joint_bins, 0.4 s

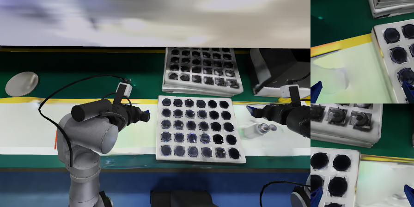R joints -14 -19 -8 -141 -20 102 -81, 403 -260 216, 70 4 -72, 8 -100 2, 103. L joints -8 33 21 -131 52 93 89, 392 275 211, 60 -29 -74, -30 -95 12, 103. Camera 152 199 740, 44 -1 -90, 0 -100 1

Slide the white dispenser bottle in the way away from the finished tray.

128 84 131 127 96 150 166 255 109 155 102 127 163 153 80 255
